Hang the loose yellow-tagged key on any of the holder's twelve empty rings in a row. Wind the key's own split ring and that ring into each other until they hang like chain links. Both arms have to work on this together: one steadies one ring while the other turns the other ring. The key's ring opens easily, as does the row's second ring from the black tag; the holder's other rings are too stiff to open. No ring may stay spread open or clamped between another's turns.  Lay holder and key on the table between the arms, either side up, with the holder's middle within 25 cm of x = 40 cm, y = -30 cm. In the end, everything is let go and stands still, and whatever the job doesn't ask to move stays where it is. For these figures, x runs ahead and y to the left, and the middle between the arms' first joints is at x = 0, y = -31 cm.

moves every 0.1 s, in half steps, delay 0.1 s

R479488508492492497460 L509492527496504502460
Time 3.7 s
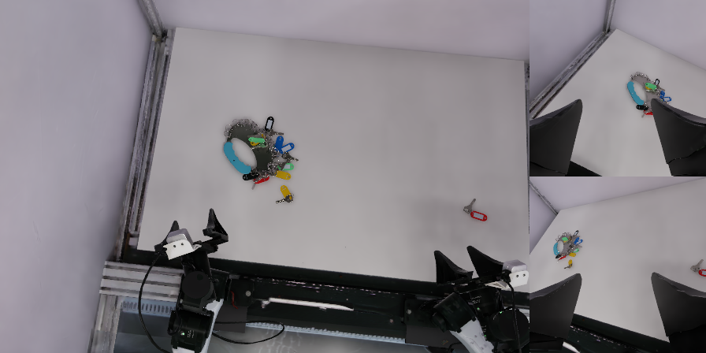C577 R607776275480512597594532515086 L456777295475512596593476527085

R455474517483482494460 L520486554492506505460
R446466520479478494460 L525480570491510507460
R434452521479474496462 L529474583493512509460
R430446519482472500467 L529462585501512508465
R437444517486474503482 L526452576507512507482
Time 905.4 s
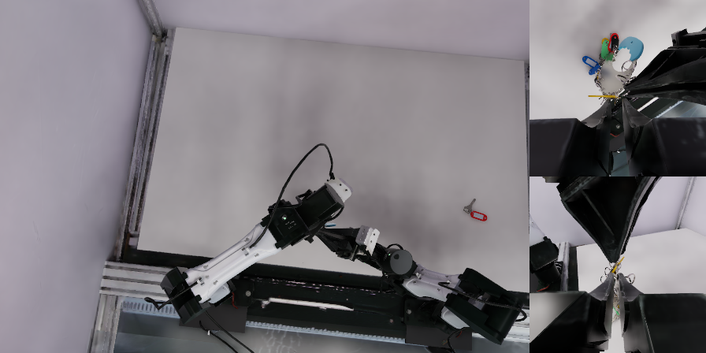C577 R528791289411478540541501591001 L525789290532591525570495428011

L496506502
L496506500
L496508500
L494510501
L494510501
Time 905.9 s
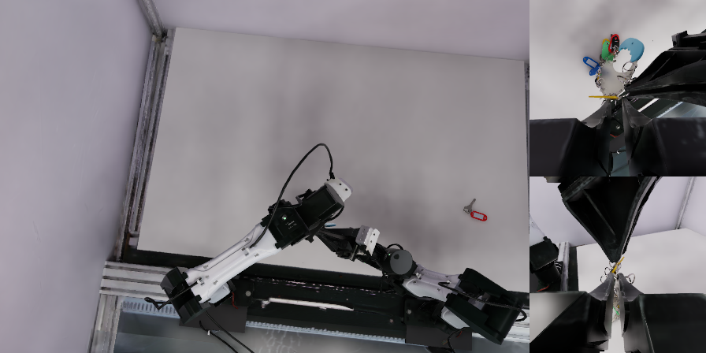C577 R528791289411478540541501591001 L525789291532591525570495428011

L492510499
L492510497
L492510497
L492510497
L492510497
L494506497
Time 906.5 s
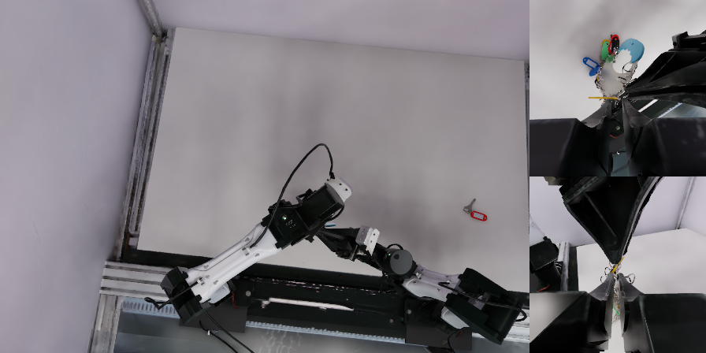C577 R528791289411478540541501591001 L525790291532591525570495428011

L496500498
L498496500
hold
hold
hold
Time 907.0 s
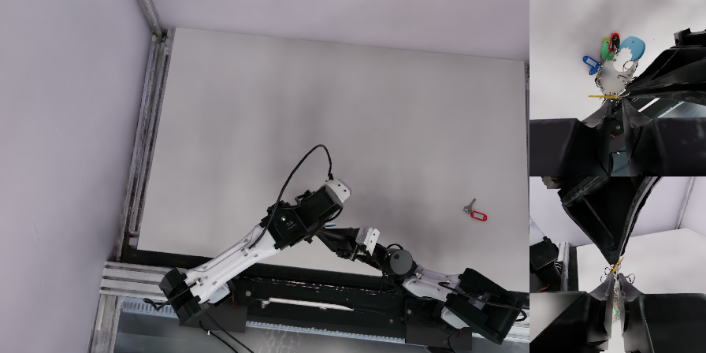C577 R528791289411478540541501591001 L525790290532591525570495428011

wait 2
L500504500
L500504500
L500506500
L500504500
L500504500
L500504500
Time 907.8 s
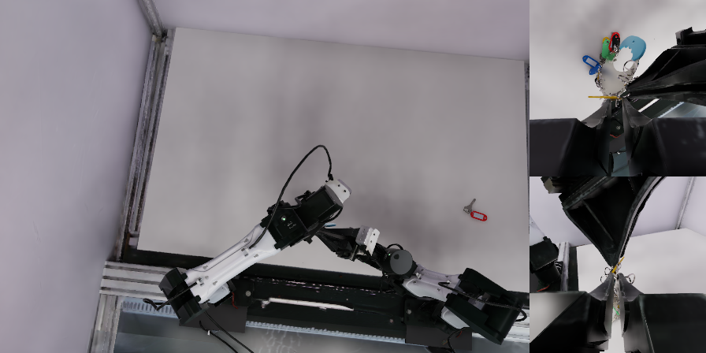C577 R528791289411478540541501591001 L525791290532591525570495428011

hold
L500504500
hold
hold
hold
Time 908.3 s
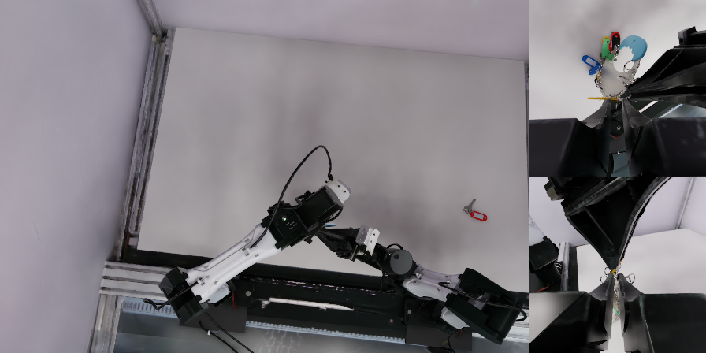C577 R528791289411478540541501591001 L524792290531592525570495428011

L500496500
hold
hold
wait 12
L502500500500500500495
L502500500500500500495
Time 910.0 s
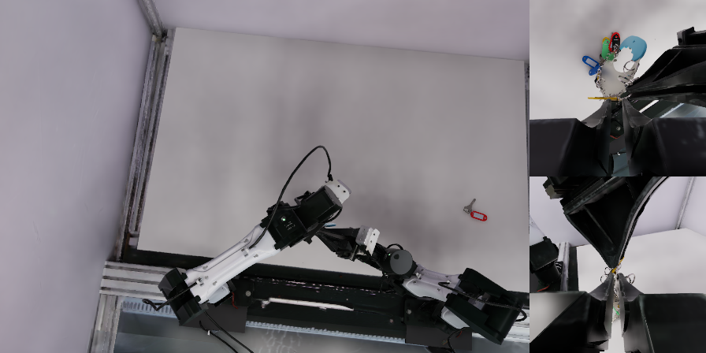C577 R528791289411478540541501591001 L524792290532591525570495428010

hold
hold
hold
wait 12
L500500502500500500495
L500500502500500500495
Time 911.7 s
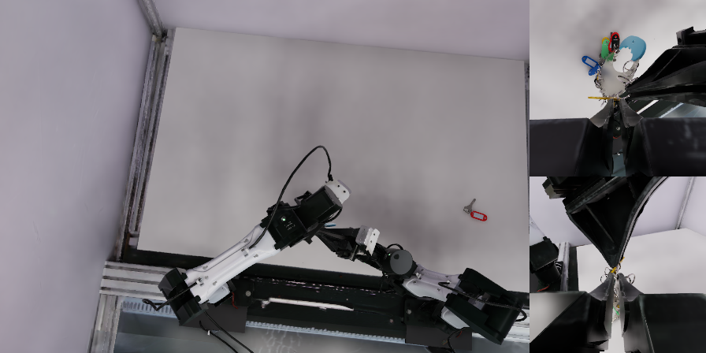C577 R528791289411478540541501591001 L525792290532591525569495428004

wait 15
L500498500502500500497
L500498500504500502497
L500496500
L500496502506500503497
L498496504508500503497
L498496504508500503497
L498494504508500503497
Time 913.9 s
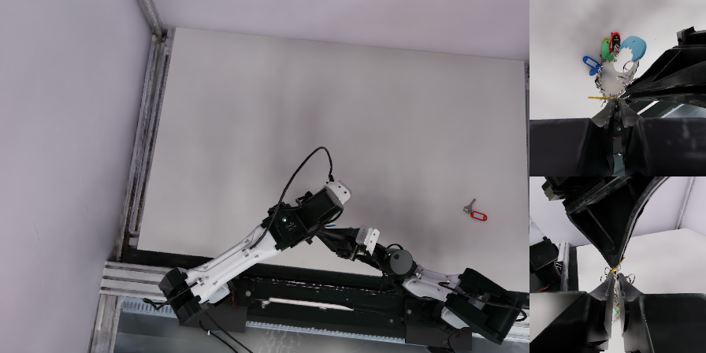C577 R528791289411478540541501591001 L525792290531591526569497428003

L498494504508498501497
L498494504510498501497
L498494504512498499497
L498494504512498497497
L498494504512496497497
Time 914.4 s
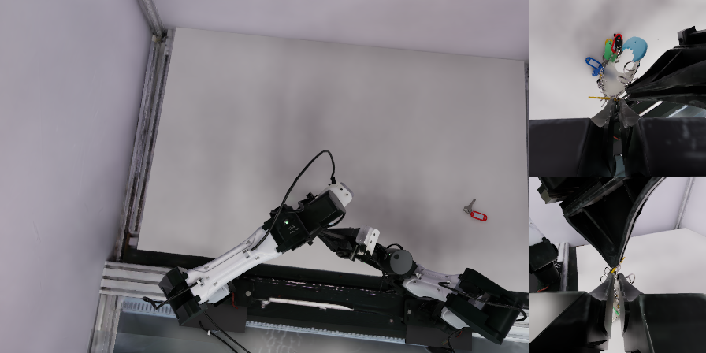C577 R528791289411478540541501591001 L525791290530591530568501427003

L496496502510496495497
L494502499510496497497
L492504499510496497497
L494504499510496497497
L492504499508496497497
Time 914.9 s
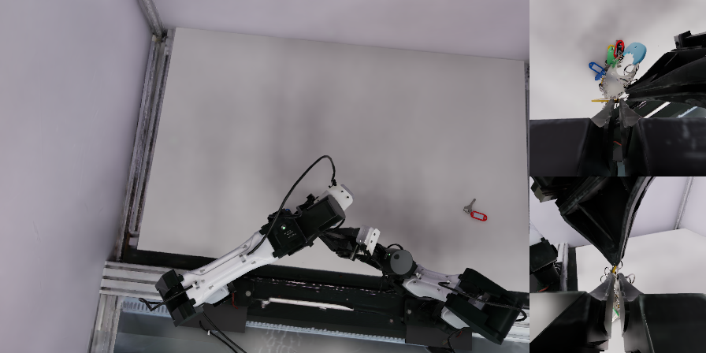C577 R528791289411477541542501591001 L526790291533588535568504427003

L494506499508496497497
L494506499508496497497
L494506499508496497497
L492506501508496497497
L494506501508496497497
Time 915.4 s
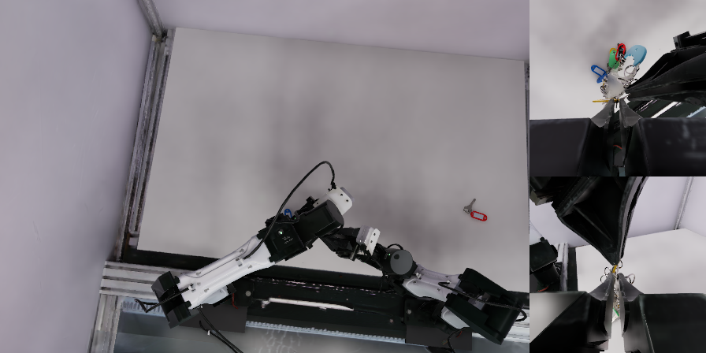C577 R528791289411477541542501591001 L526790291534586538568506427003

L494506499508496497497
L494506499510496497497
L494506501510494497497
L492506501510494497497
L492506501508494497497
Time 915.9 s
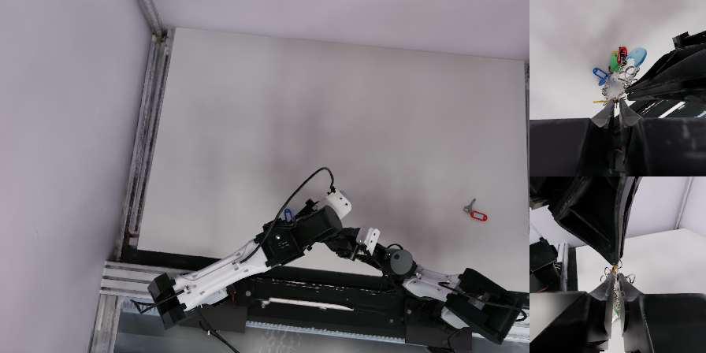C577 R528791289411477541541501591001 L526790291536583542568508427003

L494506501508496495497
L494506501508496495497
L494506501508496495497
L494506501510496497497
L494506501510496497497
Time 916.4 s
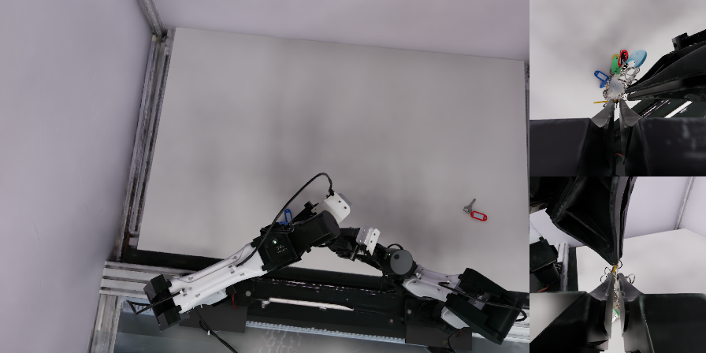C577 R528791289411477540541501591001 L525790290538581545568510427003

L494506503510496497497
L494506503510496497497
L494506503510496497497
L496506502510496497497
L494506503510496497497
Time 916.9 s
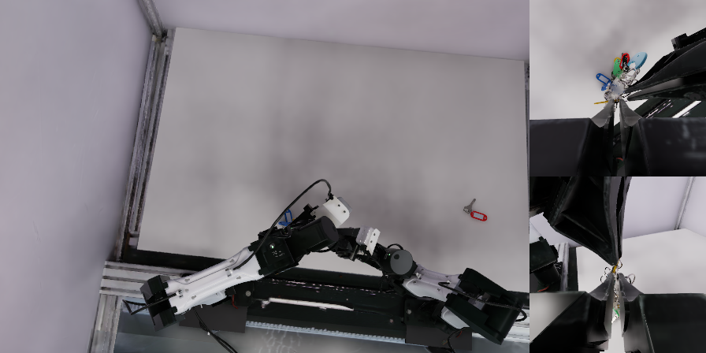C577 R528791289411477540541501591001 L525790290539578549567512427003

L494506503510496495497
L494504503510496495497
L494504503510496495497
L494506503510496497497
L494506505510496497497
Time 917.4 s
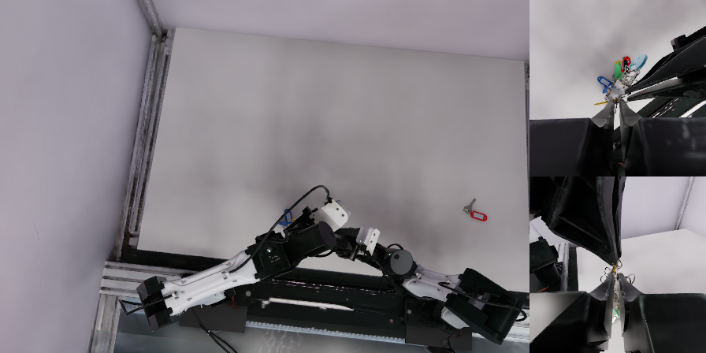C577 R528791289411477540541501591001 L525789290541575552567514427003

L494506505510496497497
L494506505510498497497
L496506502510498497497
L496506502510498497497
L496506504510498497497
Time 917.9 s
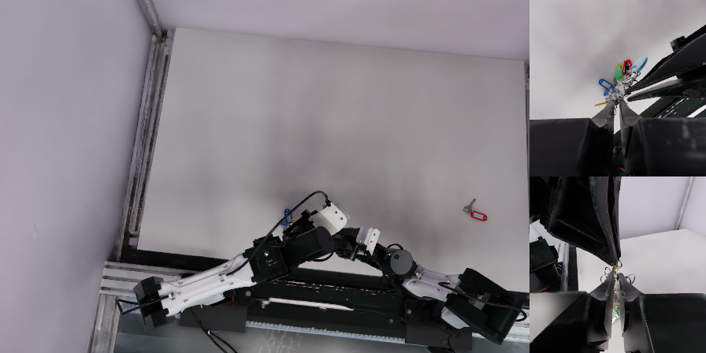C577 R528791289411477540541501591001 L525789290542572556568516428003

L494506505510498497497
L494506505506498499497
L496506504
L496506504
L496506502
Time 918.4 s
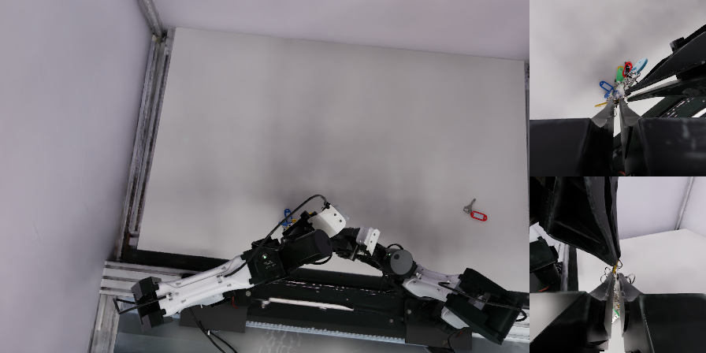C577 R528791289411477540541501591001 L526789290543570557568517428003

L496506504
L496506502
L496504502
L496504502
L496502502
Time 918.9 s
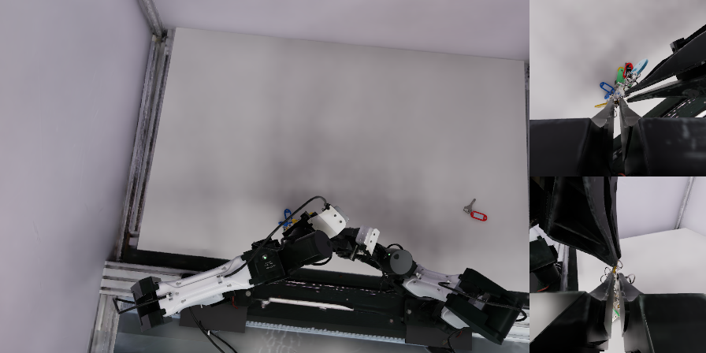C577 R528791289411478540541501591001 L526790290543569558568517429003

L496502502
L496502500
L496502500
L496502500
L496502500
L496502500
L496502500
L496502500
L496502500
L496502500
L496502500
L496502500
L496502500
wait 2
L498502500502500500497
L498500498
L498500498504500500497
hold
L500500498506500499497
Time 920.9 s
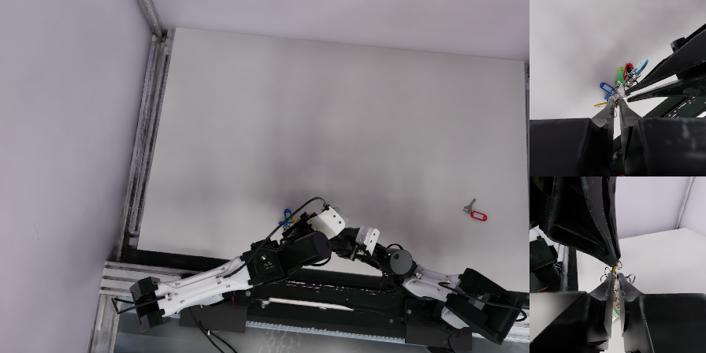C577 R528791289411478540541501591001 L525790290544568559568518429003

hold
L502498500506500497497
L502496500506500497497
L502496500506502495497
L502496500508502495497
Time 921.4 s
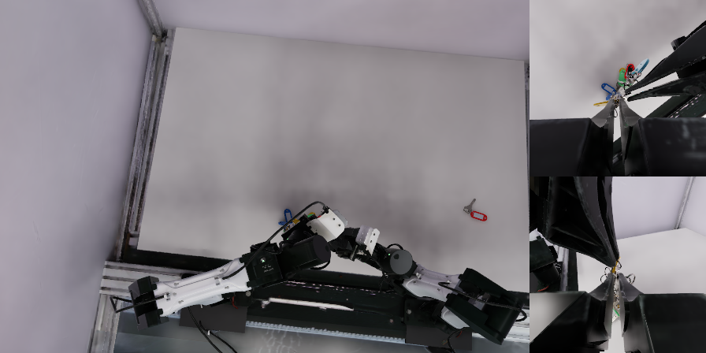C577 R528791289411478540541501591001 L525790290544566561568520429003

L504496500507502493497
L504496500508502495497
L504496502508502495497
L504496502508502495497
L506496501507502493497
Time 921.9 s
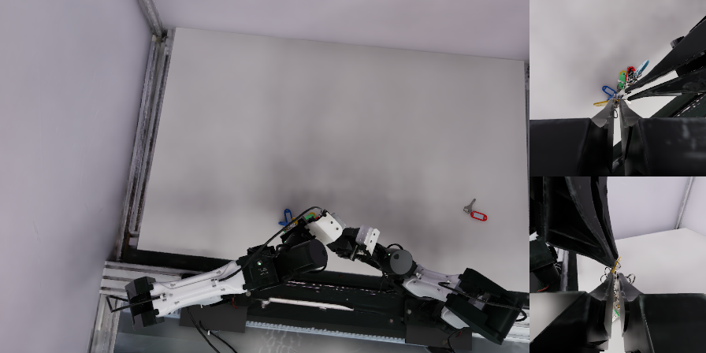C577 R528791289411478540541501591001 L525790289546563563568521429003

L506494501507502493497
L506494501507502493497
L506494501508502495497
L506494501510502495497
L506494501509502493497
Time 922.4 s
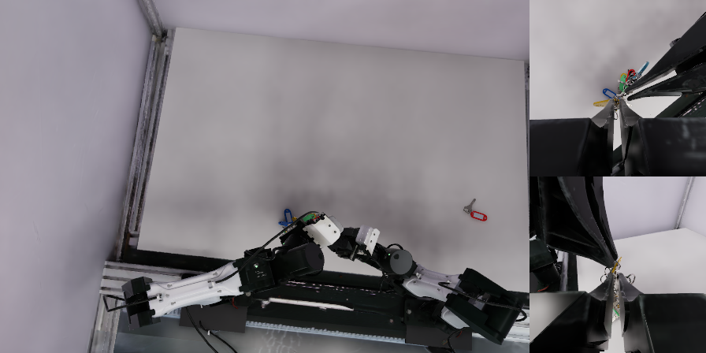C577 R528791289411478540541501591001 L525790289548559565568522430003

L506494501509502493497
L506494501507502493497
L506494501508502495497
L506494501508502495497
L506492501507504493497
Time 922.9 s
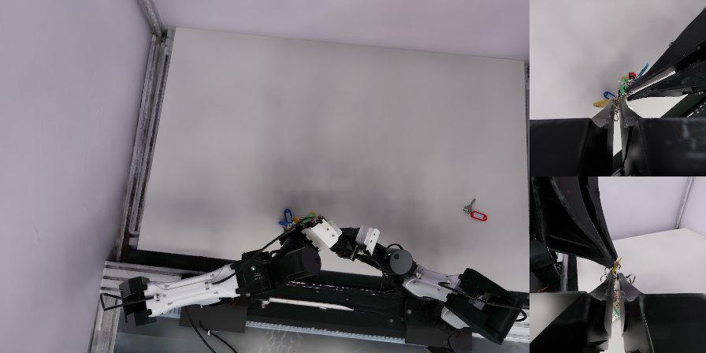C577 R528791289411478540541501591001 L525790289550556566568523430003

L506494501507504493497
L506492499507502493497
L506492499507502493497
L506494499507502493497
L506494499507504493497
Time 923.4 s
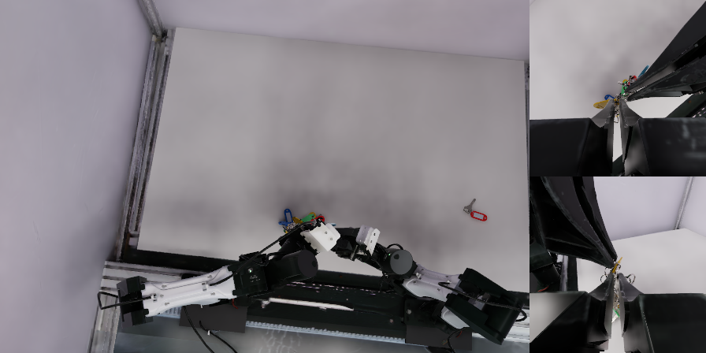C577 R528791289411478541541501591001 L525790289552551568567524430003

L506494499507504493497
L506494499507504493497
L508494499507502493497
L508494499507502493497
L508494499507502493497
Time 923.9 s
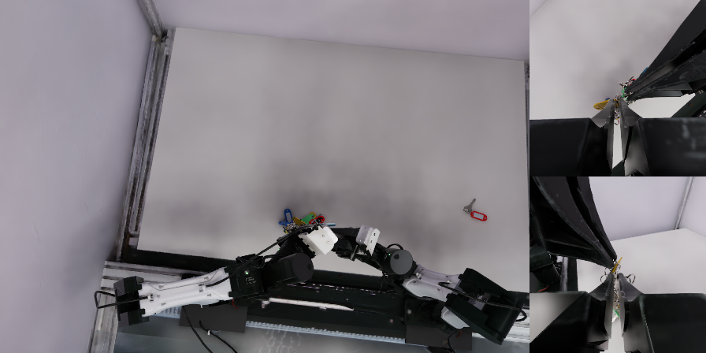C577 R528791289411478541541501591001 L525790289554547569567526430003

L508494499507504493497
L508492499507504493497
L508492499507504493497
L508492499507504493497
L508492499507504493497
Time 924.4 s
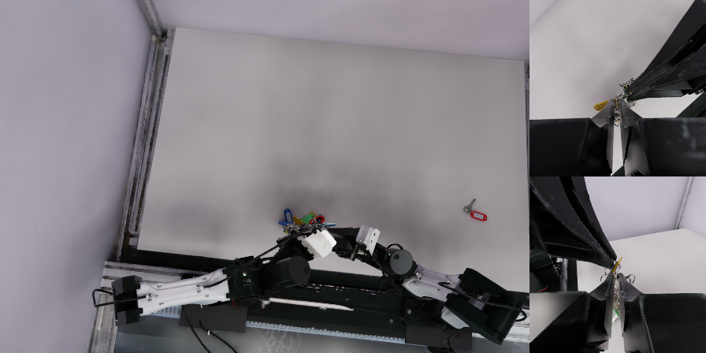C577 R528791289411478541541501591001 L525790289556543570567527430003

L508492499507504493497
L508492499507504493497
L508492499507504491497
L508492499507504491497
L508492499507504491497
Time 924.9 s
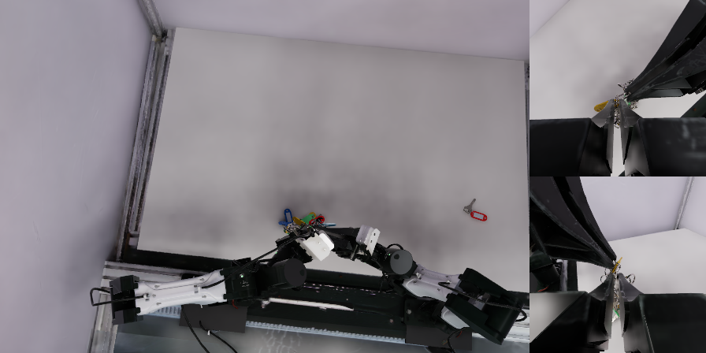C577 R528791289411478541541501591001 L525790289559539571566528430003

L508492499507502493497
L508492499507502493497
L508492499507504493497
L508492499505504493497
L508492499503504494497
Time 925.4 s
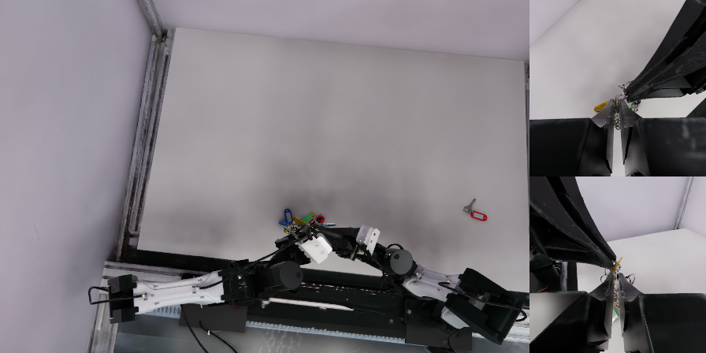C577 R528791289411478541542501591001 L525790289560535572566529431003

L508492499
L508492499
L508492499
L508494497
L508494497
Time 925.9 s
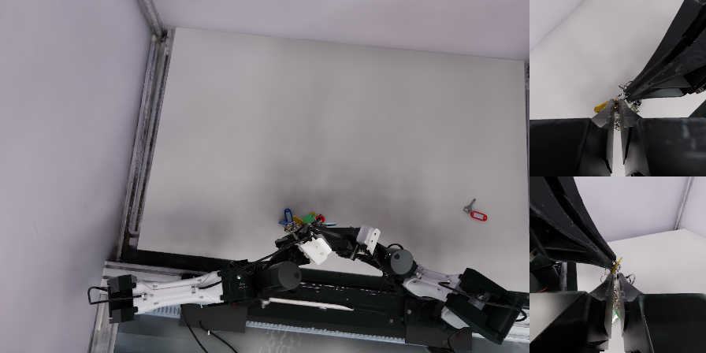C577 R528791289412477541542501591001 L525790289561534572566530431003

L506496497
L506496497
L506498497
R500504500 L506498497
L504500498
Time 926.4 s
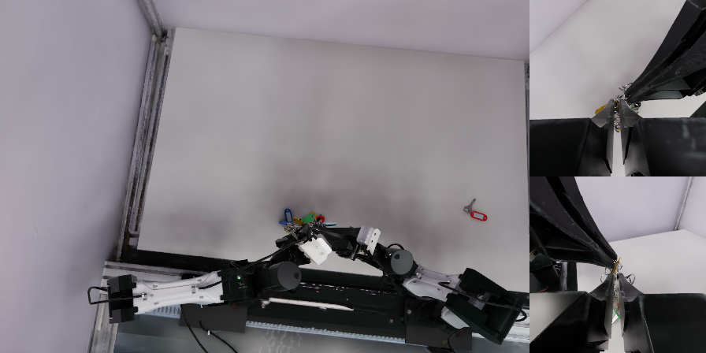C577 R528791289412477540541501591001 L526789289561532572566529431003

L504500496
L504500496
R500504500 L504500498
L504500498
L504500498
L504500498
L504500498
L504500498
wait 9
L500498498
L500498498504502498497
hold
L502500498506502497497
L502500498508504497497
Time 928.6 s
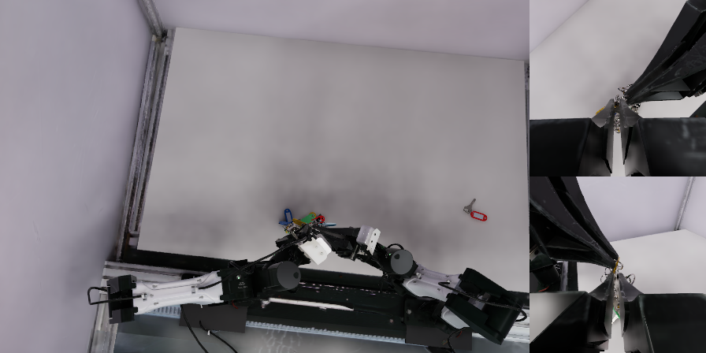C577 R528791289411477540541501591001 L526789289562532572566529431003

L502500498508504497497
L500500498510504497497
L502500498510504497497
L502498498510504497497
L502498498510504499497
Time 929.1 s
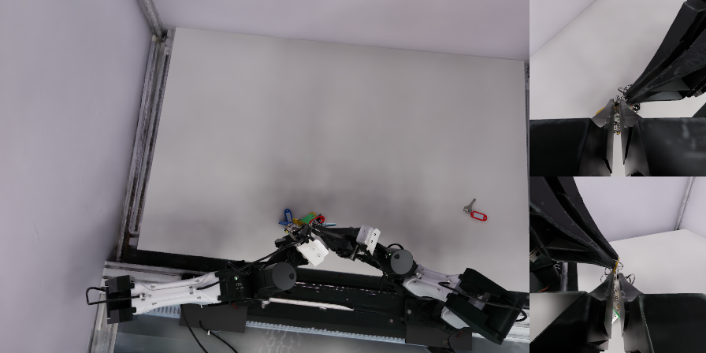C577 R528791289411477540541501591001 L526789289564528572566529431003

L502498498510504499497
L502498498510504499497
L502498498510504499497
L502498498510506499497
L502498498510506497497
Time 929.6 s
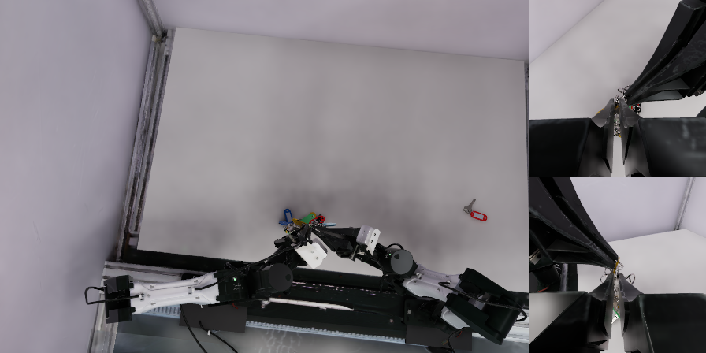C577 R528791289411477540541501591001 L526789289565524572565530430003

L502498498512506497497
L502498498512504497497
L502498500510504499497
L502496498510504499497
L502494500510504497497
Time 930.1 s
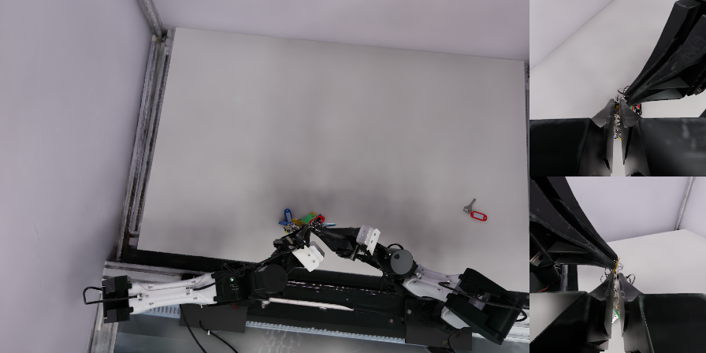C577 R528791289411477540541501591001 L526789289567520571564531430003

L502494500510506497497
L502496498510506497497
L502496498510504497497
L502496498508504497497
L502496500508504497497
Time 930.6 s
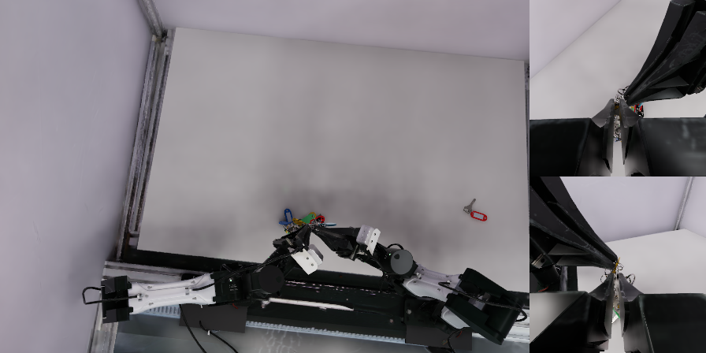C577 R528791289411477540541501591001 L526789289569516570563534430003

L500492500508504495497
L500492500508504495497
L500500498506504497497
L500504500506504499497
L500504500506504499497
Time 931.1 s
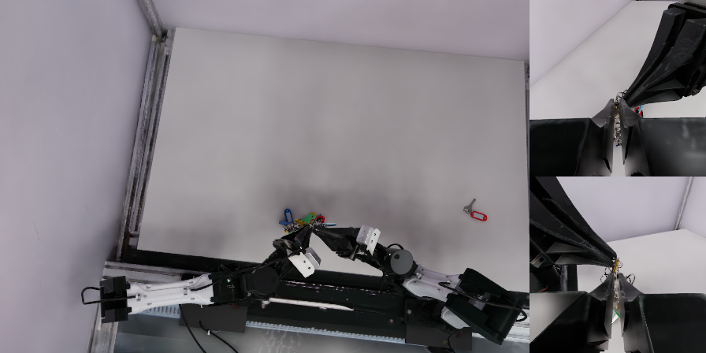C577 R528791289411477541541501591001 L526788288572510569562534430003

L498504500506504499497
L498504500506504499497
L500504500506504499497
L500504500506504499497
L500504500506504499497
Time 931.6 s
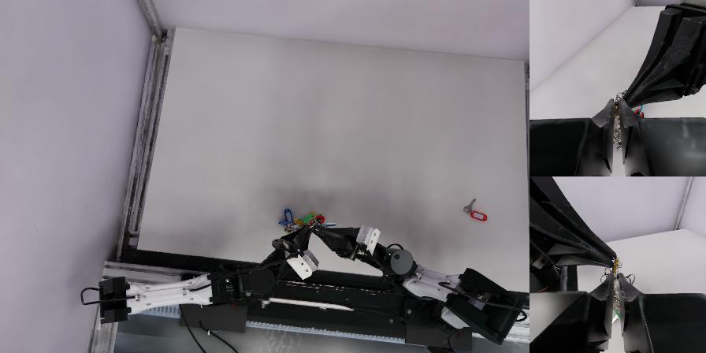C577 R528791289411477540541501591001 L526788288573507568562535430003

L500504500506506499497
L500504500506506497497
L500504500506506497497
L500504500506506499497
L500504500506504499497
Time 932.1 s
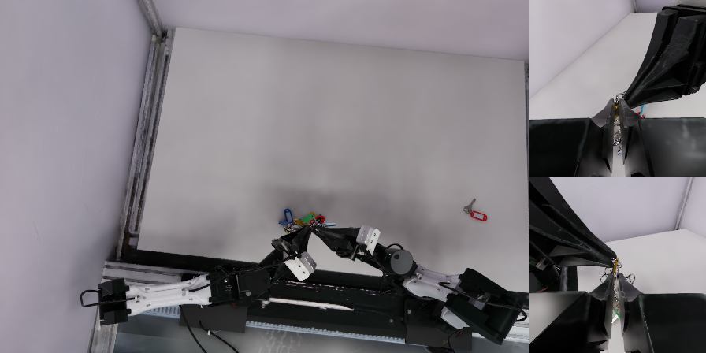C577 R528791289411477540541501591001 L526788288575503566561536429003

hold
hold
hold
hold
hold
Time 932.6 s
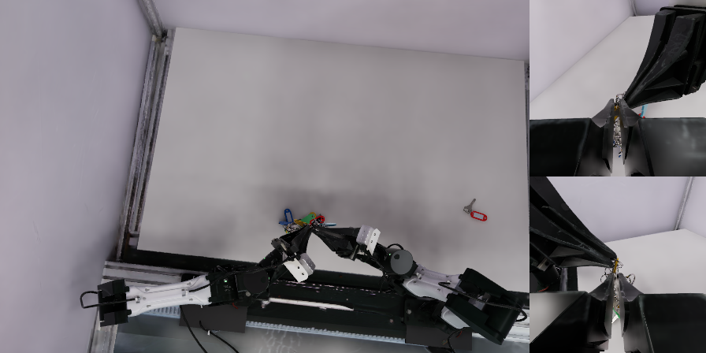C577 R528791289411477540541501591001 L526788288576501565560537429003

hold
hold
L500504500500502502497
L500504500502504500497
L500504500504504500497
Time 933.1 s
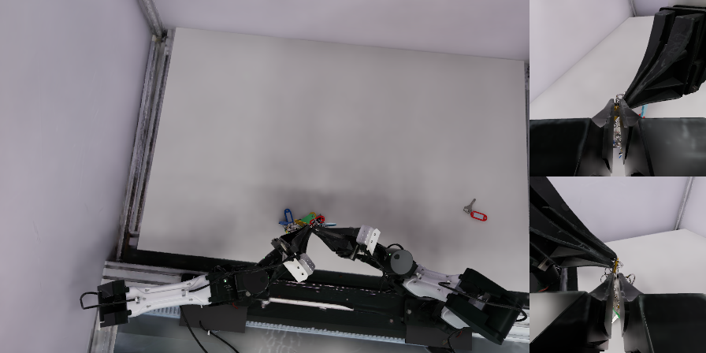C577 R528791289411477540541501591001 L526788288576501564560538429003

L500502500504504500497
L502502500506504501497
L502502498506504501497
L502502498506504501497
L500500498506504499497
